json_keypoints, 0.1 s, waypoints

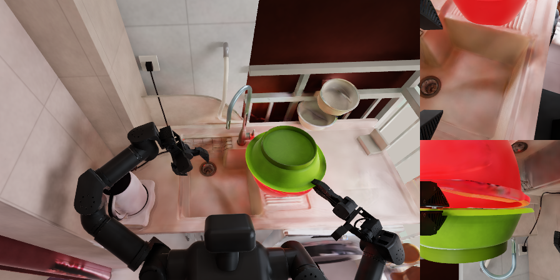R 315 -414 409, 82 56 -12, 12 4 99, 5. L 398 95 428, 2 -44 -90, -32 85 -42, 108. Camera -87 44 1366, 56 -1 -83, -3 -100 -2
{"right": {"points": [216.2, -480.9, 423.2, 313.2, -414.3, 396.3, 316.1, -413.3, 421.3]}, "left": {"points": [395.2, 146.9, 536.0, 377.8, 149.0, 401.1, 418.1, 40.3, 454.8]}}

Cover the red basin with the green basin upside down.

{"right": {"points": [216.7, -482.2, 424.1, 312.6, -415.7, 389.9, 317.5, -414.2, 429.2]}, "left": {"points": [395.9, 146.2, 536.2, 377.7, 148.9, 401.6, 418.0, 39.9, 454.4]}}
